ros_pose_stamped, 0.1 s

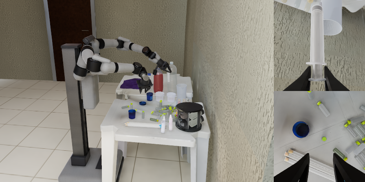R 405 -116 226, -15 39 -91, 93 36 0, 34. L 605 173 305, 73 10 -67, -26 95 -15, 19. Camera 515 -1759 832, -9 94 -34, 100 9 0
right_pose: {position: {x: 0.4051, y: -0.1162, z: 0.2261}, orientation: {x: -0.552, y: -0.806, z: -0.123, w: 0.176}}
right_gripper: {position: 0.0343}
left_pose: {position: {x: 0.6048, y: 0.1726, z: 0.3052}, orientation: {x: -0.152, y: 0.902, z: -0.012, w: 0.403}}
left_gripper: {position: 0.0189}

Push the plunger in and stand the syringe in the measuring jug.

right_pose: {position: {x: 0.4051, y: -0.1162, z: 0.2261}, orientation: {x: -0.552, y: -0.806, z: -0.124, w: 0.176}}
right_gripper: {position: 0.0375}
left_pose: {position: {x: 0.6197, y: 0.1782, z: 0.3124}, orientation: {x: -0.146, y: 0.908, z: 0.015, w: 0.393}}
left_gripper: {position: 0.0124}
